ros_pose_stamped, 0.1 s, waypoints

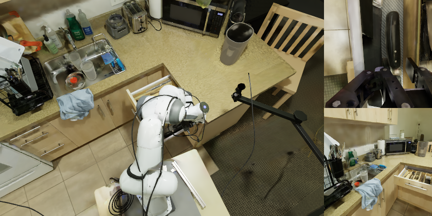R 362 -390 -100, 24 19 -95, 96 8 26, 30. Camera -143 -4 1306, 42 -18 -89, -39 -92 0
pose: {position: {x: 0.3617, y: -0.3896, z: -0.1002}, orientation: {x: 0.661, y: 0.734, z: 0.153, w: 0.027}}
gripper: {position: 0.0304}

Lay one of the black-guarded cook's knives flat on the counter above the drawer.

pose: {position: {x: 0.3701, y: -0.3903, z: -0.1068}, orientation: {x: 0.660, y: 0.736, z: 0.147, w: 0.028}}
gripper: {position: 0.0306}
